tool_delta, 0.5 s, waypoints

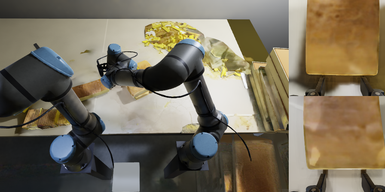R -223 970 675, -24 97 -10, -37 0 93, 58. L -508 967 559, 23 97 9, 38 0 -93, 58. Camera 988, 2 86 51, 100 -2 0

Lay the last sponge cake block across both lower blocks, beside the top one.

R510500502500500500501 L516501504500500500501
